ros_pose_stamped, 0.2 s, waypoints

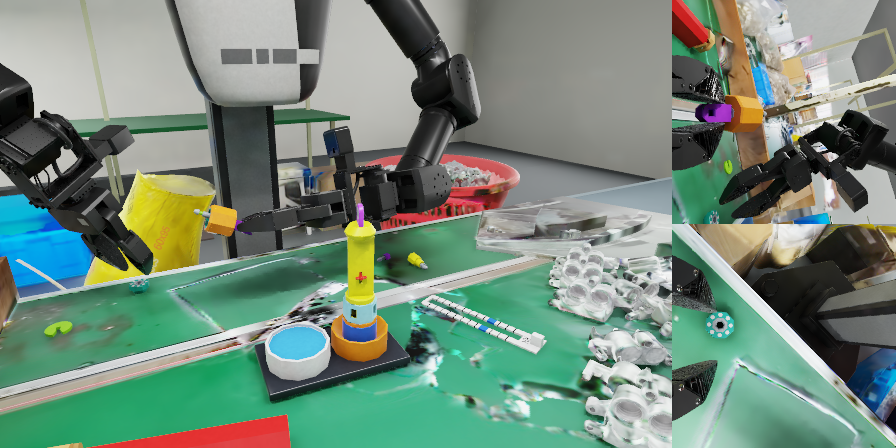R 104 -271 54, -27 33 -90, 74 67 3, 49. L 247 -105 150, 8 -100 -3, -96 -7 -27, 18. Camera 835 -222 366, -85 39 -34, 42 91 -2
right_pose: {position: {x: 0.1043, y: -0.2706, z: 0.0536}, orientation: {x: -0.392, y: -0.893, z: -0.102, w: 0.194}}
right_gripper: {position: 0.0487}
left_pose: {position: {x: 0.2468, y: -0.1053, z: 0.1502}, orientation: {x: 0.455, y: -0.553, z: 0.574, w: 0.398}}
left_gripper: {position: 0.0179}

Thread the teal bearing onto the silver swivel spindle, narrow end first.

right_pose: {position: {x: 0.1005, y: -0.2737, z: 0.0536}, orientation: {x: -0.401, y: -0.890, z: -0.100, w: 0.196}}
right_gripper: {position: 0.0488}
left_pose: {position: {x: 0.2467, y: -0.1054, z: 0.1505}, orientation: {x: 0.455, y: -0.553, z: 0.574, w: 0.397}}
left_gripper: {position: 0.0016}
